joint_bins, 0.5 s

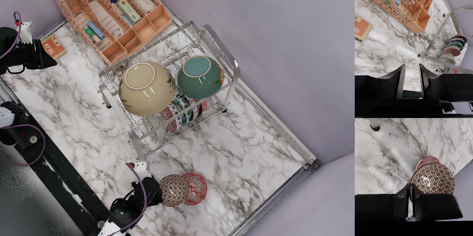R joints 10 54 44 -44 -5 -52, 239 -270 148, 56 20 -81, 77 -48 42, 4. L joints 20 52 60 -51 18 -30, 247 321 244, 75 -5 -66, 43 -72 54, 35. Camera 222 -401 1592, 16 19 -97, 75 -66 0

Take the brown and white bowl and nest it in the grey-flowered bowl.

83 169 145 134 88 113 0 128 128 127 129 128 128 107
